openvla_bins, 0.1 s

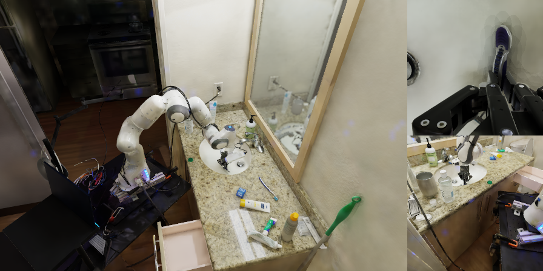R 150 218 1816, -3 77 64, -89 27 -37, 14. Camera 1211, 0 -77 -64

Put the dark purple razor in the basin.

128 128 129 128 128 128 80
